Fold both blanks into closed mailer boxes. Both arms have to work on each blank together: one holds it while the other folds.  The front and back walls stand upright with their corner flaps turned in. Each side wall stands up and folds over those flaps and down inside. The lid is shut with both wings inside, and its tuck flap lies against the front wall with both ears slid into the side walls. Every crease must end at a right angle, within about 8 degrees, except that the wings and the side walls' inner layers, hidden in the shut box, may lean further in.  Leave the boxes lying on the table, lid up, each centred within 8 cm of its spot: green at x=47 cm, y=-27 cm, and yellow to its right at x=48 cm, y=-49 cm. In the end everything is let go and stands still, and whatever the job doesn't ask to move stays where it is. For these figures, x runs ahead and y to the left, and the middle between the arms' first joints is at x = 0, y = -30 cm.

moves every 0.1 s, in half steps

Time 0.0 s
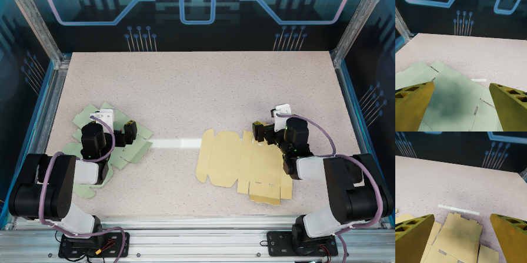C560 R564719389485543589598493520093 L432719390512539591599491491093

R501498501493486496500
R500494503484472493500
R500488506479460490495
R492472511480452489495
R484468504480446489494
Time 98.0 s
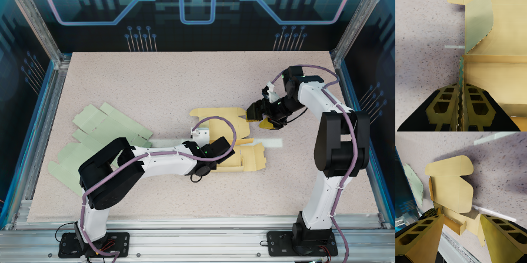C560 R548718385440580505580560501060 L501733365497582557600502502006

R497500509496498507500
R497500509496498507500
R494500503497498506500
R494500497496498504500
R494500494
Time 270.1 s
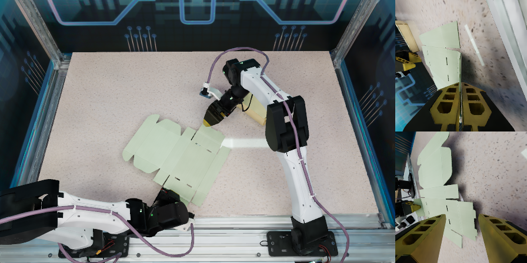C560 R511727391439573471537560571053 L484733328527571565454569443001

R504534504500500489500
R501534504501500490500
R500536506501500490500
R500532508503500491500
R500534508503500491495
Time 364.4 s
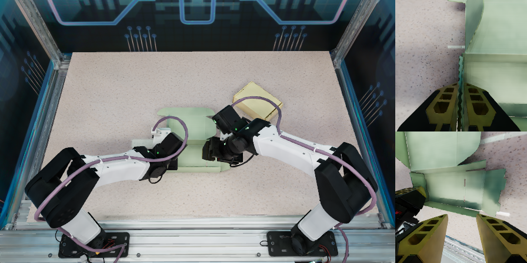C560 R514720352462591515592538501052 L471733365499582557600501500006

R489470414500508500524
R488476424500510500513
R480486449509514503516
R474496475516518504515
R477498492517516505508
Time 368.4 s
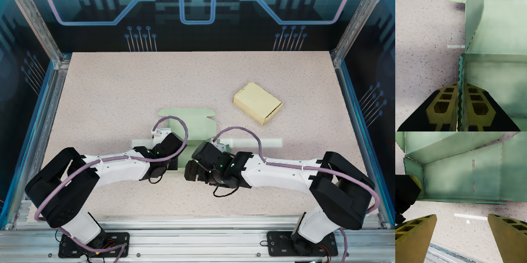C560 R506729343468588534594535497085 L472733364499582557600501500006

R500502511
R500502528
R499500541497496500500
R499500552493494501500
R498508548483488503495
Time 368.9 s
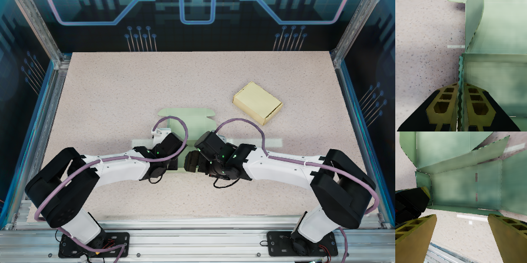C560 R505725350464587534592540497084 L472733364499582557600501500006

R499520535475484500495
R503526520472482497494
R501530504467480496495
R501534493466480495500
R498536490466482495500
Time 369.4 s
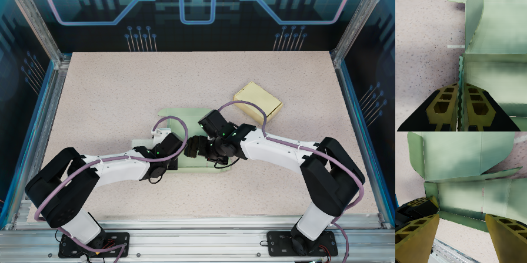C560 R503723358457587523590544498076 L472733364499582557600501500006

R501538487467484493500
R503536486473486490500
R503536486479490490500
R506534486482492490500
R508534486484496490500
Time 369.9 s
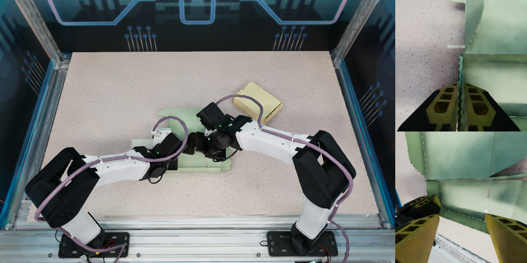C560 R501723359455588515589545500076 L472733364499582557600501500006

R510534487486496489500
R513534487487498490500
R511534489487498490500
R511536489487498490500
R511536489487498490500
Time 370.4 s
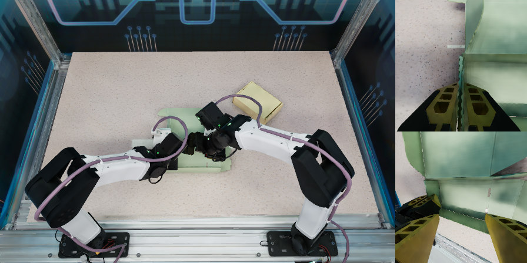C560 R501723359456589513589545499076 L472733364499582557600501500006

R511532489489498492500
R510518493493498493500
R506506497
hold
hold
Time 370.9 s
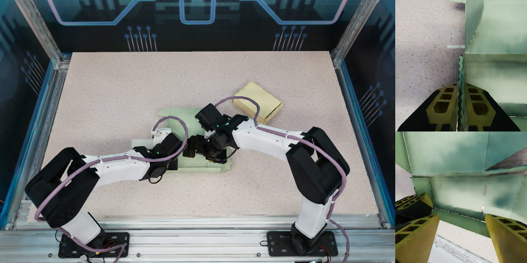C560 R502727357459591508591541498076 L472733364499582557600501500006

hold
hold
R503500497504502501495
R504500493507504501495
R504506487507504501494
R503508483507504501494
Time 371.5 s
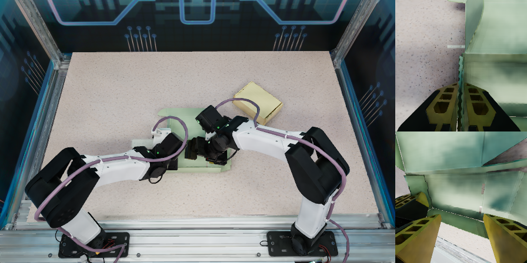C560 R503728356460591507592540498070 L472733364499582557600501500006

R501498490509504503494
R494488492511504506494
R490484490511504506494
R491482492511504506494
R494480494511506506494
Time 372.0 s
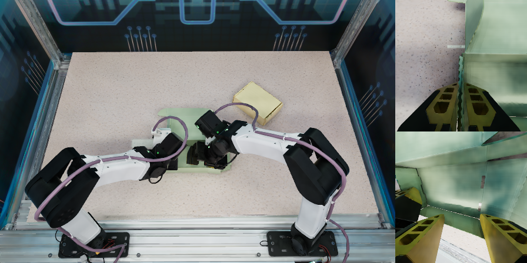C560 R503731353461592505592539498057 L472733364499582557600501500006

R496478496513506507494
R497480494511506506494
R496480496511506506494
R496480499511506506494
R497480500511506506494
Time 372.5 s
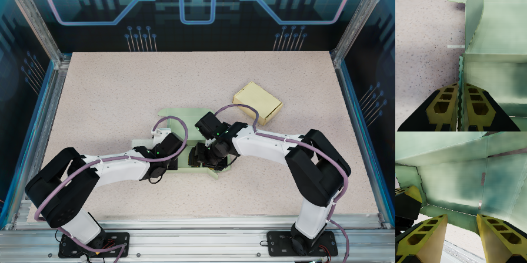C560 R503731352461592506592539498046 L472733364499582557600501500006

R496480501511504506494
R496480501511504506494
R493478501511504506494
R493480501510504507494
R493486501506502506494
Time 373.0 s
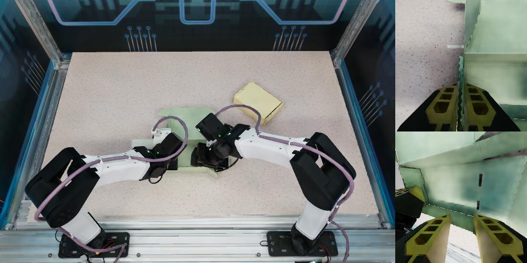C560 R504729352461592511592539498037 L472733364499582557600501500006

R493494501503500506494
R490496502
R490494502
R489494503
R489494503
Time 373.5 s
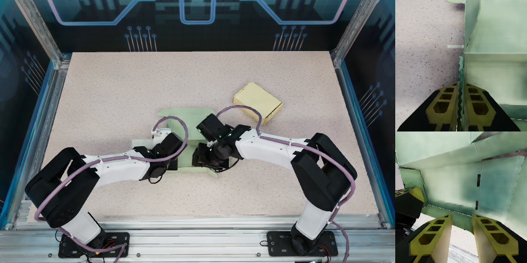C560 R504729352461592512592539497031 L472733364499582557600501500006

R490494502
R490494502
R492494500
R492494500
R493496499
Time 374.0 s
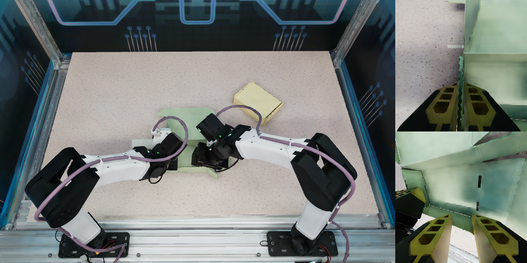C560 R504729353461591512592540497031 L471733364499582557600501500006

R494496500
R496496499
R496496499
R496496499
hold
hold
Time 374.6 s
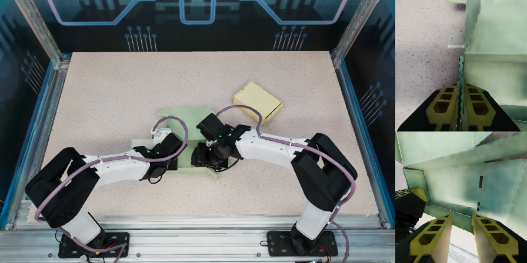C560 R503729352460591512591541498031 L471733364499582557600502500006

hold
R497496509
R499494516
R502478518
R507462521
R527446498
R561446470500502492500
R577476450497504483500
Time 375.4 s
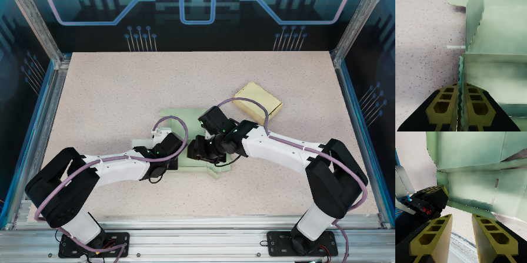C560 R500715353448584516585552503031 L472733365500582557600501500006

R584516443490504473500
R581554445484506468500
R576564451483506466500
R570556457484508468500
R565544465487508470500
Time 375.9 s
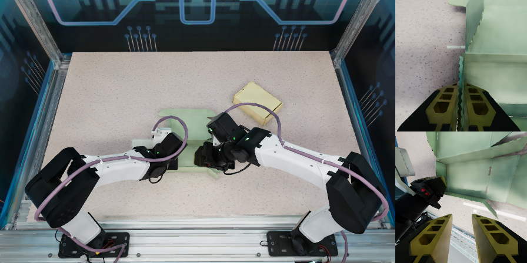C560 R505714347448584515585552504031 L472733365500582557600501500006

R563540470488510472500
R565546468488510472500
R566548467487510470500
R563546472488510472500
R559544482490510470500
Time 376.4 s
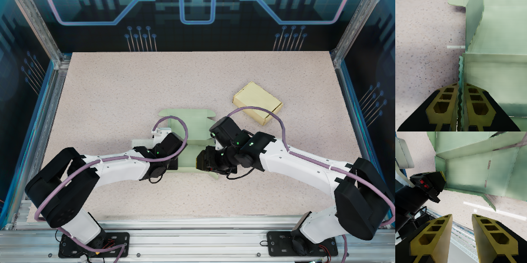C560 R506714343447584514585553504031 L472733365500582557600501500006

R556546485490510470500
R556546488490510470500
R556546488490510470500
R556546488490510470500
R552542490488510472500
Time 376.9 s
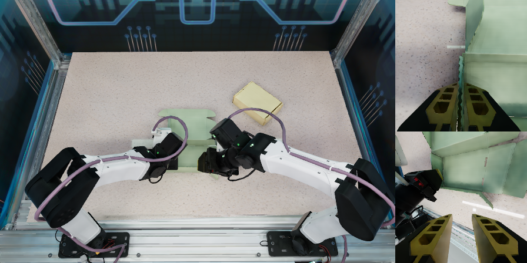C560 R508715342450586513587550503031 L472733365500582557600501500006

R545534491490508476500
R532528493493506482500
R523522494494504486500
R514516497496502490500
R507512499497502494500
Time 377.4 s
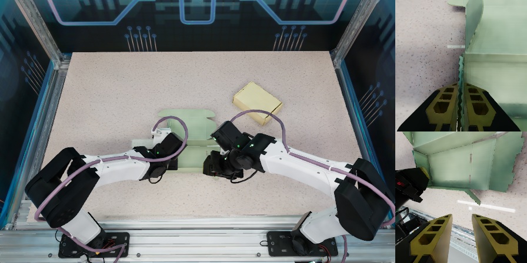C560 R512718340458590512591542500031 L472733365499582557600501500006

R503508500
hold
hold
hold
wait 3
R481506485510504504517
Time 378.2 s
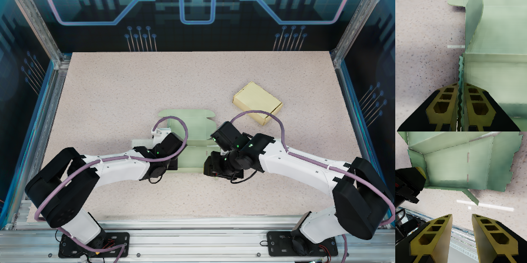C560 R513720340460591512591541498035 L472733365499582557600501500006

R470512473518508504518
R464508473521510507510
R456494491530512515517
R455482512534516522516
R458482517534516522509
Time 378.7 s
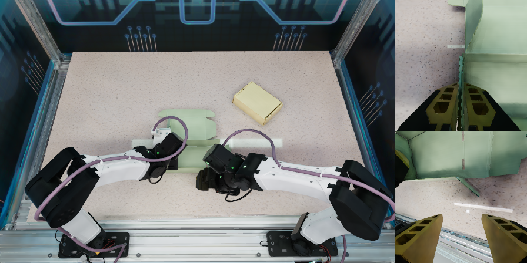C560 R511728333464591519593537497064 L472733365499582557600501500006

R458480517531512522500
R462470522526510522500
R468472524520508520500
R472474523517506517500
R473482519516502515500
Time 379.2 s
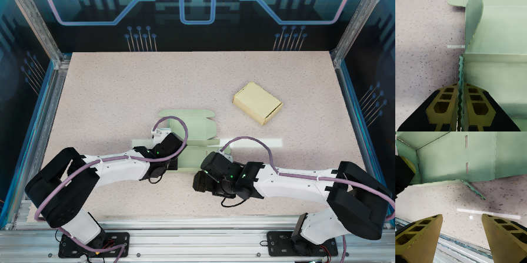C560 R509729334462588528591541496064 L472733365499582557600501500006

R476490516513502513500
R478492514513500513500
R476488513511500511500
R479488510510500510500
R479486510509498508500
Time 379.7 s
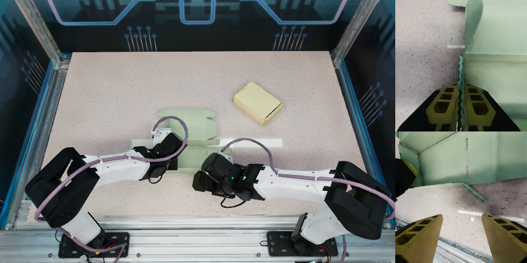C560 R508730335460586531590543496064 L472733365499582557600501500006

R480486509509498508500
R482486507507498507500
R482486507507498507500
R484488504507498504500
R487490504507498504500
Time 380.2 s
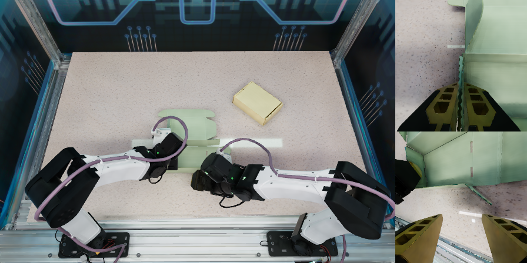C560 R507730336459585533589545497064 L472733365499582557600501500006

R492492503
R496494504
hold
hold
hold
R503502511
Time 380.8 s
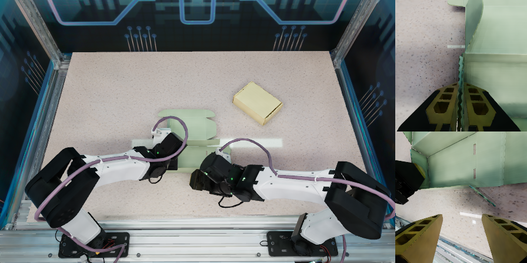C560 R506729336457584534589546498064 L472733365499582557600501500006

R509504523
R513504532
R516504538
R513502535
R506500531494494503500
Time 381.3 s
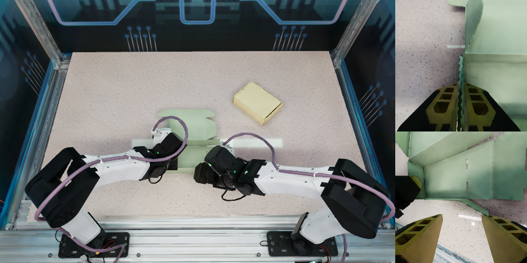C560 R510730342460584536590544497064 L472733365499582557600501500006

R497496520496494504500
R490492518496494504500
R483486520499494507500
R482486524499494507500
R485486524496496507500
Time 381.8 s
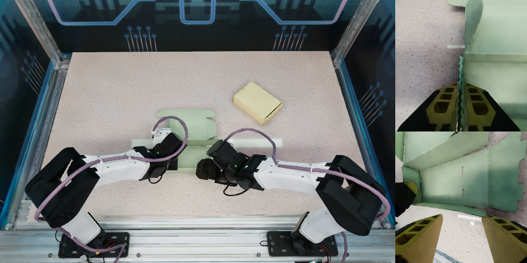C560 R511731346461585535590543497064 L472733365499582557600501500006

R483484523496494507500
R483482523496494507500
R485484519494494506500
R487488510494494506500
R490490504494496503500
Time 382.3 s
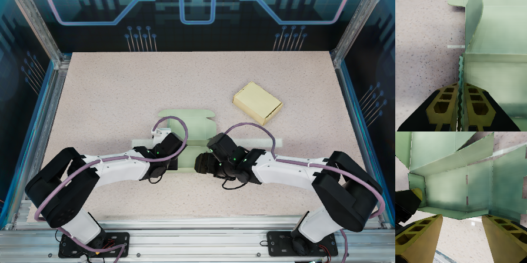C560 R510730350459584535589545498064 L472733365499582557600501500006

R493494499494496503500
R493494499494496503500
R493494499494496503500
R493494499494496503500
R496494499494498503500
hold
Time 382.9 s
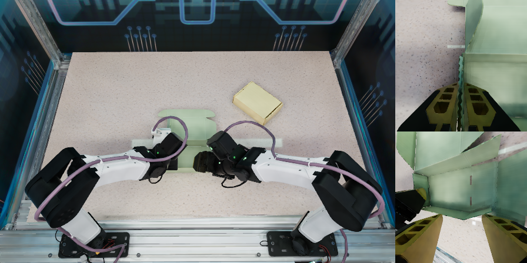C560 R508728350457583534588547499064 L472733365499582557600501500006

R503502497
R503504497
hold
hold
hold
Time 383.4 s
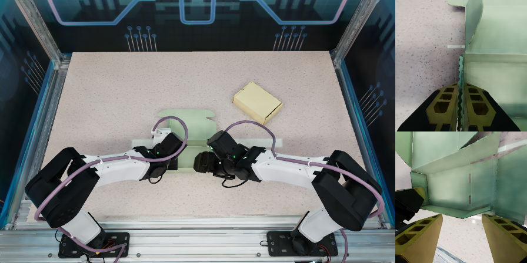C560 R509729349457584532589546498064 L472733365499582557600501500006

hold
R496496510496498499500
R490494518490494499500
R486492526484490499500
R487496521480488500500
R494502506483488500500
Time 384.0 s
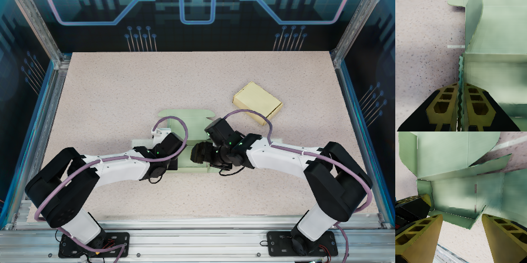C560 R506727355456585527588547497064 L472733365499582557600501500006

R494508497479486499500
R493510493479486499500
R489508500479486499500
R491506497480488500500
R491506494483490497500
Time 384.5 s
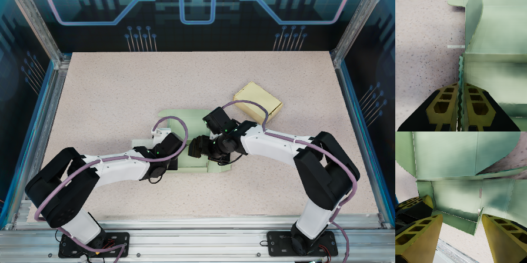C560 R504727359454588515588547498065 L472733365499582557600501500006

R491506492484492499500
R491506489490494499500
R494506489493496499500
R500504489493496499500
R498504490496498499500
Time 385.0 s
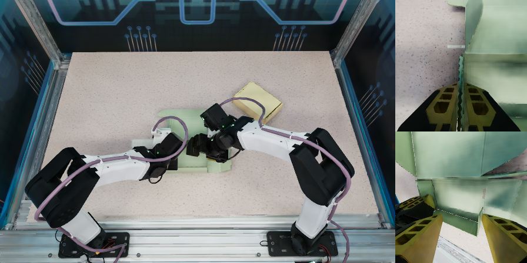C560 R503727359454588511589546498065 L472733365499582557600501500006

R498504490
R500506492
R500506492
R500506492
R500506492
R500504494
R501504496
R501504496
R503504497
R501504499
R501504499
R501502499
R501502499
hold
R523484505499500504500
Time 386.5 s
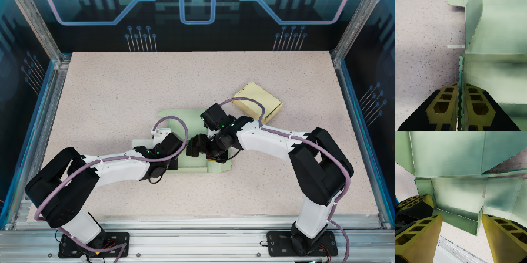C560 R503727358454588509589546498065 L472733365499582557600501500006

R543464514499500507500
R555450532497498511500
R560436547500496514500
R541428546504492518500
R526428559507490521500
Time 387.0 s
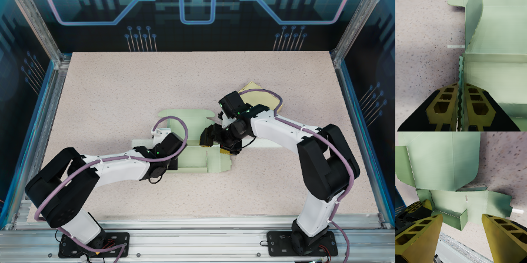C560 R513724366451587506586550492065 L472733365499582557600501500006

R522442563507488521500
R522456566504490518500
R519476552502490513500
R512490537499490510495
R505490530500490508495
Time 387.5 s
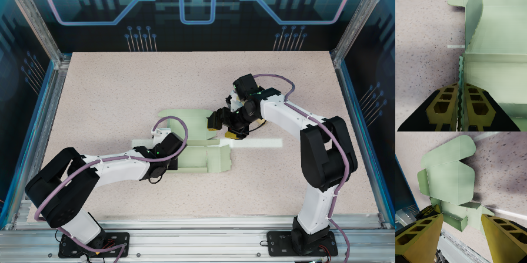C560 R518719376444582506582557494063 L472733365499582557600501500006

R503488534502492510500
R503486534504494510500
R505486530504496510500
R503486525504496507500
R500486525504496507500
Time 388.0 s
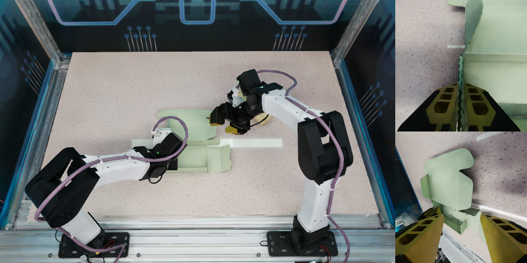C560 R519719382440580505580560495060 L472733365499582557600501500006

R500488525504496507500
R503488525503496506500
R502488521503496506500
R502486516504498504500
R499486510504498504500
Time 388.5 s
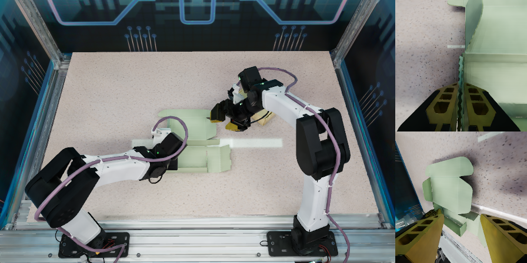C560 R520719385439579505579561496060 L472733365499582557600501500006

R500486508
R499486507
R499486507
R500488508
R500488508
R500492506
hold
